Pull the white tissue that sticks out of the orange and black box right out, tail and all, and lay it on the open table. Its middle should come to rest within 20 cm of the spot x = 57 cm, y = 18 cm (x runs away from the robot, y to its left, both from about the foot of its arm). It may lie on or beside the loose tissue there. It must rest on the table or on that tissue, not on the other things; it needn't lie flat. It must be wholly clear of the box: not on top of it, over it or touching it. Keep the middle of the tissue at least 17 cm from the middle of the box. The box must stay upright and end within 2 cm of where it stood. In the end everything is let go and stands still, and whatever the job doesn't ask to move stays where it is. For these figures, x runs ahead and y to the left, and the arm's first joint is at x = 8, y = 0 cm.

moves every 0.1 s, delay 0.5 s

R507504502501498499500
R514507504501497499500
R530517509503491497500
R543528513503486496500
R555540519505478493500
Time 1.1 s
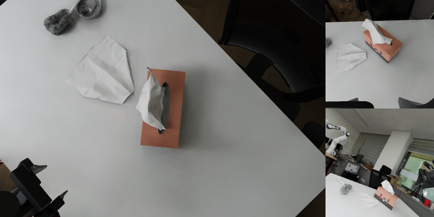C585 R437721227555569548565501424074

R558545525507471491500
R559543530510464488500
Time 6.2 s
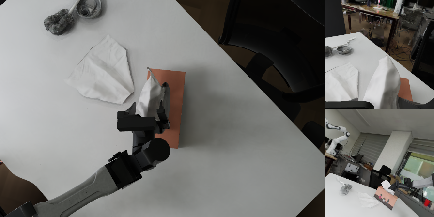C585 R491760278502532595599484504074

R502509498
R500506498
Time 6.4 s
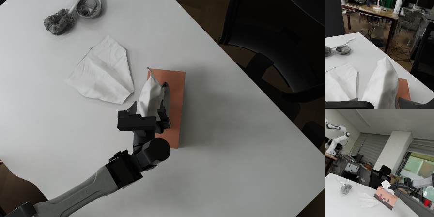C585 R492759278502532595599484503074

R499505498
R499504498
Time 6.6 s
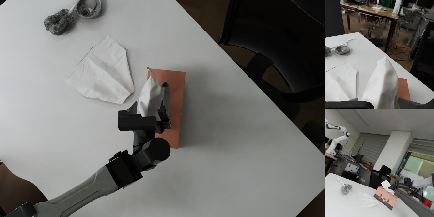C585 R492760278503532595599484502074

R499502499
hold
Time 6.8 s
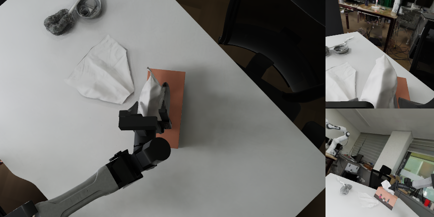C585 R493761278504533594599484502074

hold
R501500499500500501495
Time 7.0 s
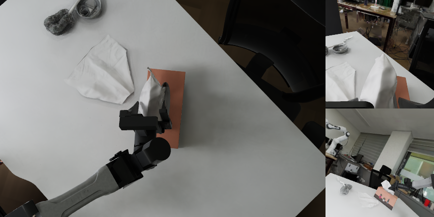C585 R493761278504533594599484501074

R503500499500500501495
R505500500500499501490
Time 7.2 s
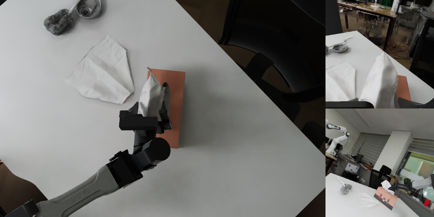C585 R493762278504533594599484501074

R506499501500499500490
R506496501500498500495
R505494500500498500490
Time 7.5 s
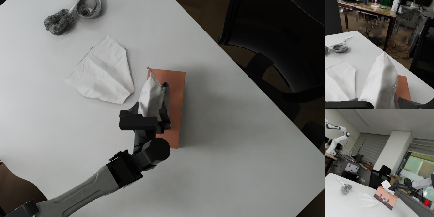C585 R493762278504533594599484501073

R504492500501496500490
R502493500501494499490
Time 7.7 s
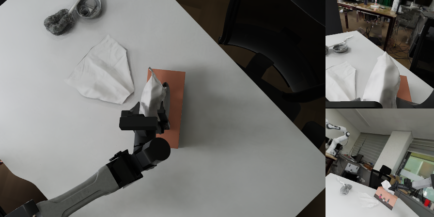C585 R493762278504533594599485501066

R500492499501495500490
R499490498500496500495
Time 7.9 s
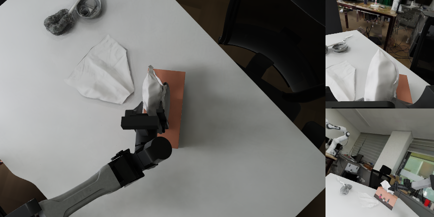C585 R493764279504534594599485501058

R499485498500497500490
R500479499501497499495
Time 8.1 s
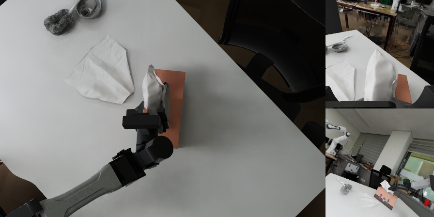C585 R494764279504534594599486501049

R501475499501497499495
R500472499501498499495
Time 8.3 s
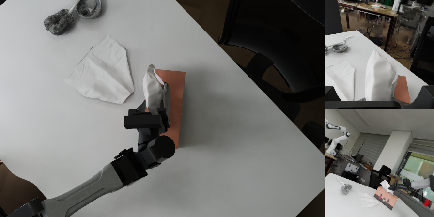C585 R495763279502533594599485503047

R501470499501498498505
R500471498
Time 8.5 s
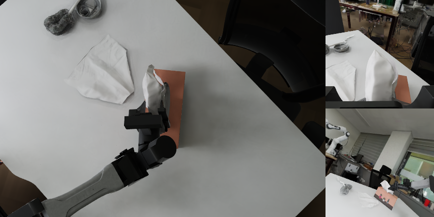C585 R494763279501534594599486504046

R500472498502498498500
R500472499502498498500
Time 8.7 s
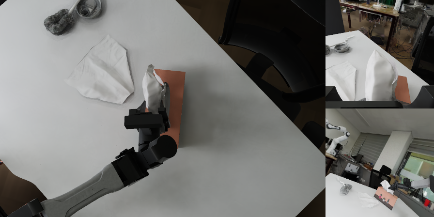C585 R494762279501534594599487504045

R500473499502498497500
R501473499502498497500
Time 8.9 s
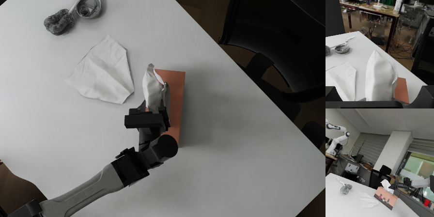C585 R494760279500534594599487504045

R501474499503498497500
R501476499503498497500
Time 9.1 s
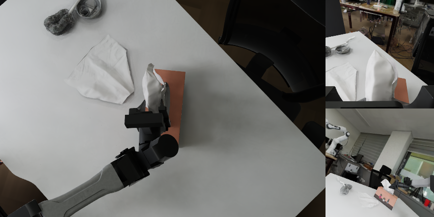C585 R494759279500535594599487504045

R501476499503498497500
R501476499503498497500
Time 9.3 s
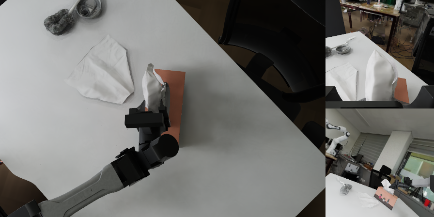C585 R494759279500535594599488505045

R501478499502499496500
R501481499502499497500
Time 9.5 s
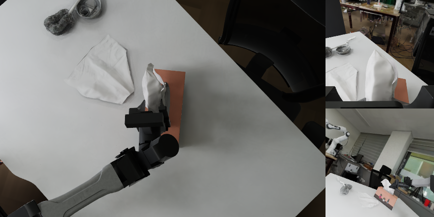C585 R494758279500535594599488505045

R500485500501499497500
R499487501
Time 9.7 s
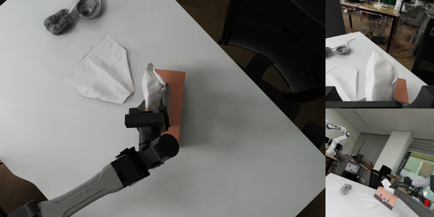C585 R494758279499535594599488505045

R500491500
R500495500
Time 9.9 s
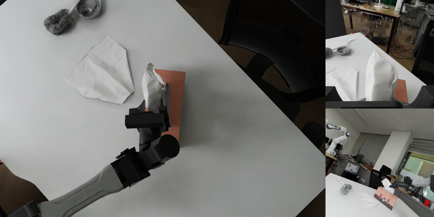C585 R494757279499534594599488505045

hold
R500503500
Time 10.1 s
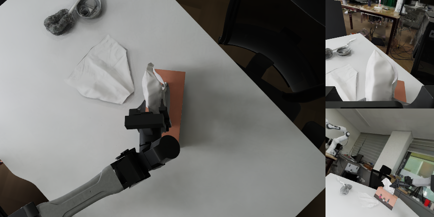C585 R494755279499534594599487506045

R500504500
R500504500
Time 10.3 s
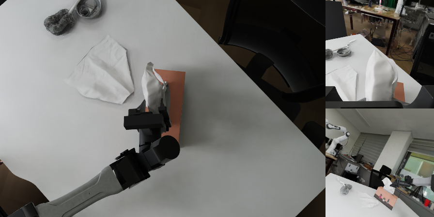C585 R494753279499533594599486506045

R500504500
R500503500
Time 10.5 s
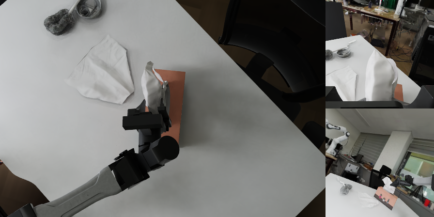C585 R494751279499533594599485506045

R500503500
R500503500
R500503500
R500503500
R500503500
R500503500
R500503500
R500497500500500500508
R499491500500500499500
R497478501499500495500
R496464501499500491500
R494448501500501486500
R493435502500501482500
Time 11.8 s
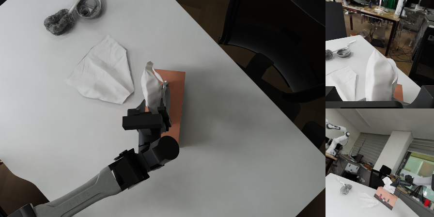C585 R494751279499533594599485506045

R485435503501501484500
R477447503500501489500
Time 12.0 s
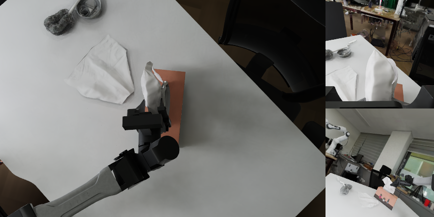C585 R494752278499534594599485506046

R461470501498504494500
R452488499496507495500
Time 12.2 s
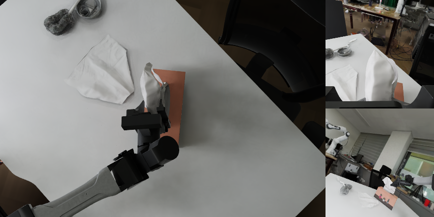C585 R494750278500535594598484506046

R441503497496512493500
R439503498497516488500
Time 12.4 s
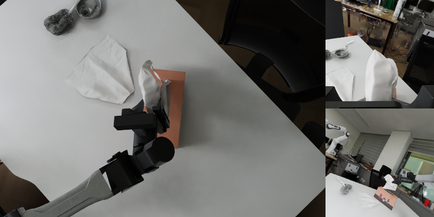C585 R493739278503534594596474506046

R443508496499521484500
R452510495501524480500
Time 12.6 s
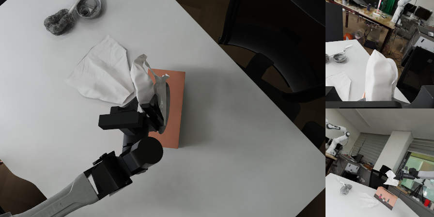C585 R489728278506532595594468505046

R462519492502528479500
R469528489502530479500
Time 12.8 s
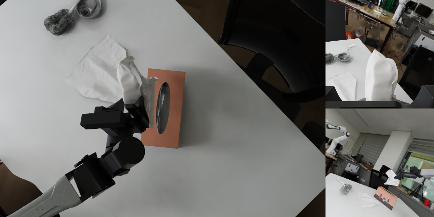C585 R479729277508536593595468505046

R473534488502531479500
R475535486502531479500
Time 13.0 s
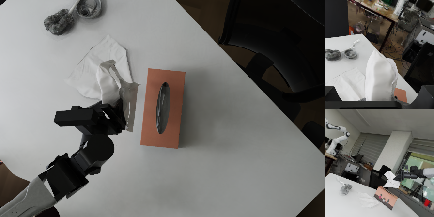C585 R462733276515541590593464501046

R477534486504531479500
R479536487505530479500
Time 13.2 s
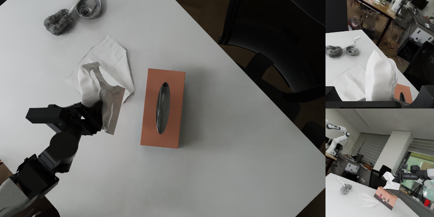C585 R454736275523542588590457496046

R479545487505529482500
R477550485504527485500
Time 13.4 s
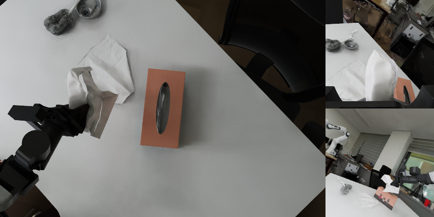C585 R445744274535542584586449490046

R477546487506522488500
R476541490508517491500
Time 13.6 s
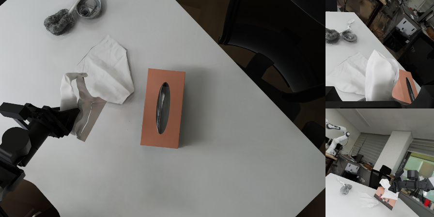C585 R437752272547540578579441483046

R479533494509513494500
R481528498509510497500
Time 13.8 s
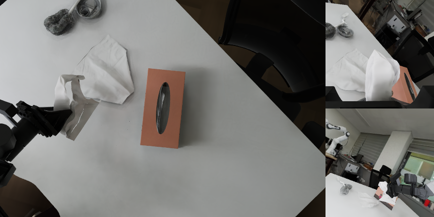C585 R432760272559536572570433476046

R484522504509507498500
R484520509509505499500
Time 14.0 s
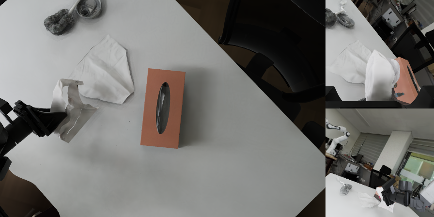C585 R426771271567534566563427473046

R486517508508504500500
R488516506506504500500
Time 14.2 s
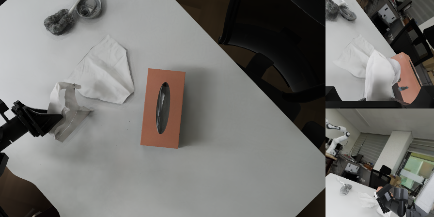C585 R421779270572531562558424470046

R494510502505504500500
R497506500504503500500
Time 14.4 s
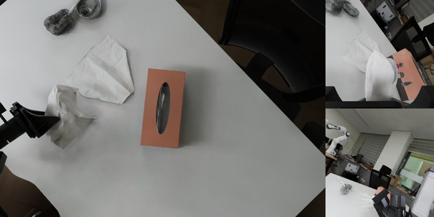C585 R418784270575529560555423468046

R499504497503502501500
R499504497502502501500
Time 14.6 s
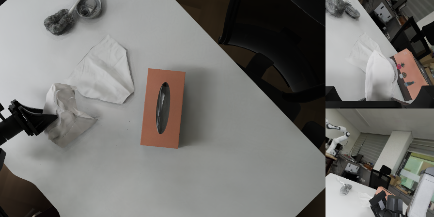C585 R415787272576526560554424465046

R499505497
R499505497
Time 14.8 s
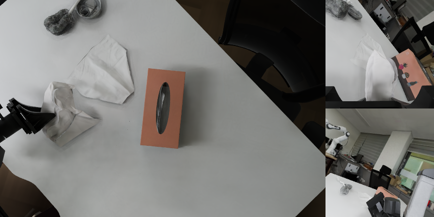C585 R413789274576525560554424463046

R499505497
R499504498
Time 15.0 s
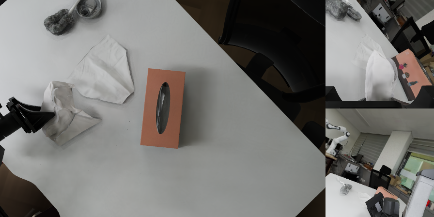C585 R413790274577524559553424462046

R499502499
hold
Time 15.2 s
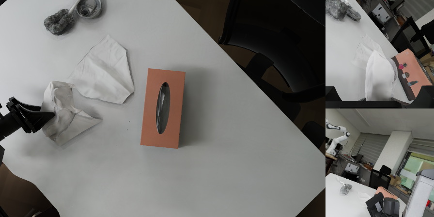C585 R413789274577524559553425461046

hold
R500500500500500500529
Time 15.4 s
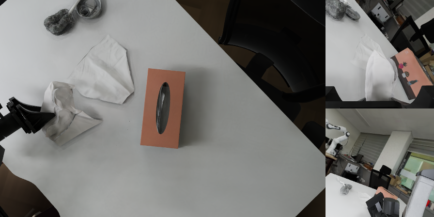C585 R413790274577524559553425460046

R500501499500500500529
R500501499500500500519
